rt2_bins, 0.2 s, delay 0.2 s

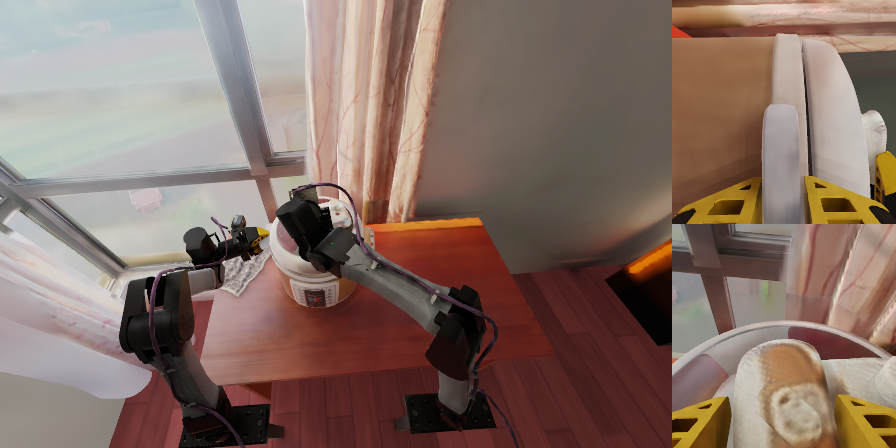R 424 47 312, 91 8 -41, 12 -99 8, 49. L 444 189 200, 38 -93 0, 0 0 100, 16. Camera -45 -6 835, 63 -2 -77, -5 -100 -2

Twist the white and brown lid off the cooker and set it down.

0 127 127 133 127 132 128 242 128 128 128 128 128 128 255
